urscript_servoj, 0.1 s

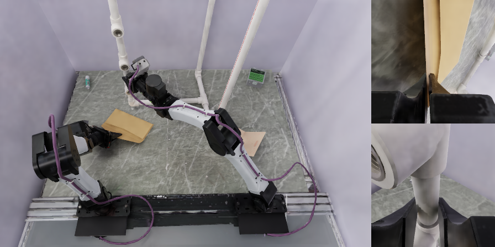R joints 49 141 116 30 4 3, 480 227 242, 71 70 9, 70 -71 -5, 25. L joints 21 95 26 17 36 -54, 318 293 26, 68 -38 -63, 56 -28 78, 2. Camera -183 12 944, 52 -3 -85, -2 -100 2
servoj([0.8602, 2.4629, 2.0252, 0.5179, 0.0740, 0.0470]) # right
rq_move(182) # right
servoj([0.3688, 1.6624, 0.4548, 0.2952, 0.6293, -0.9477]) # left
rq_move(250) # left

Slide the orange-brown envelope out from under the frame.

servoj([0.8524, 2.4608, 2.0259, 0.5152, 0.0478, 0.0501]) # right
rq_move(255) # right
servoj([0.4051, 1.6380, 0.4322, 0.2660, 0.6833, -0.8869]) # left
rq_move(255) # left
